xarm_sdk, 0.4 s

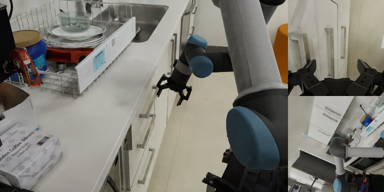R 549 -407 -136, 31 17 -94, -90 -25 -34, 85. Camera 111 563 556, 42 -73 -54, -87 -50 0
arm.set_servo_cartesian([549.0, -407.1, -136.2, -159.8, 4.3, -72.7])
arm.set_gripper_position(848)

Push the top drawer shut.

arm.set_servo_cartesian([558.8, -402.7, -136.5, -159.8, 4.6, -72.7])
arm.set_gripper_position(850)
